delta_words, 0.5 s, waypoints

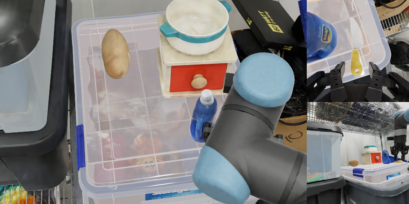R 159 711 440, 5 98 22, 98 0 -19, 48. Camera 999, 0 79 62, 100 0 0

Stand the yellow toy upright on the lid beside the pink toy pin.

R down 11 away 4 tipnear 1 close 40
